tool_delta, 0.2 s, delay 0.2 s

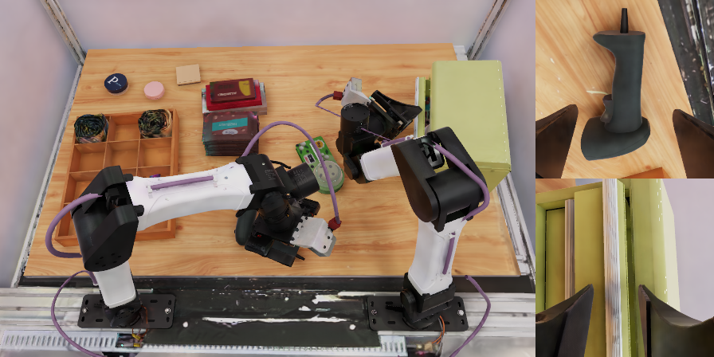R 302 798 604, 71 10 70, 22 -97 -8, 42. L -11 850 329, 23 97 -11, -44 0 -90, 88. Camera 936, -3 88 48, 100 3 0

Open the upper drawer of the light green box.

R496497499501498494462 L500500500
